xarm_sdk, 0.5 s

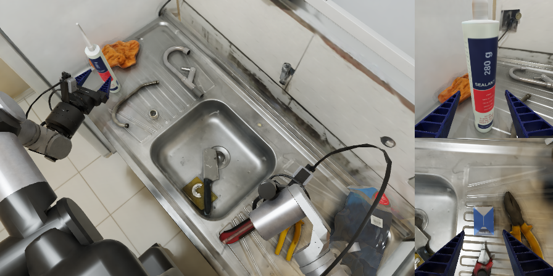R 457 -15 77, 42 5 -91, 9 -100 -1, 62. L 283 672 125, 89 46 -9, 46 -89 0, 74. Camera 197 30 925, 24 27 -93, 75 -67 0
right.set_servo_cartesian([457.2, -15.1, 76.7, -179.6, -25.2, 5.2])
right.set_gripper_position(513)
left.set_servo_cartesian([282.8, 672.5, 125.3, -178.8, -84.8, 26.0])
left.set_gripper_position(609)

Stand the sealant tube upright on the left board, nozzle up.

right.set_gripper_position(522)
left.set_servo_cartesian([239.6, 650.2, 166.9, -177.5, -84.4, 24.8])
left.set_gripper_position(616)
